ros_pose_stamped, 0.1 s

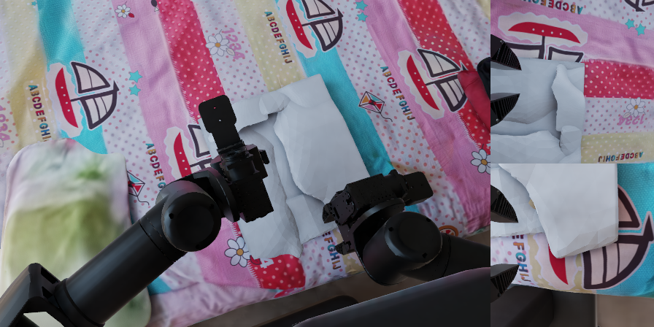R 224 -163 51, -7 11 -99, -100 1 7, 49. L 419 -16 140, 47 -8 -88, 1 -100 9, 27. Camera 160 54 929, 29 -10 -95, -34 -94 0
right_pose: {position: {x: 0.2242, y: -0.1634, z: 0.0507}, orientation: {x: -0.701, y: 0.710, z: 0.064, w: 0.014}}
right_gripper: {position: 0.0491}
left_pose: {position: {x: 0.4189, y: -0.0161, z: 0.1399}, orientation: {x: 0.969, y: 0.014, z: 0.243, w: 0.044}}
left_gripper: {position: 0.0272}

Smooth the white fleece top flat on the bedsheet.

right_pose: {position: {x: 0.2234, y: -0.1628, z: 0.0484}, orientation: {x: -0.702, y: 0.709, z: 0.063, w: 0.014}}
right_gripper: {position: 0.0502}
left_pose: {position: {x: 0.4187, y: -0.0160, z: 0.1396}, orientation: {x: 0.969, y: 0.014, z: 0.243, w: 0.044}}
left_gripper: {position: 0.0280}
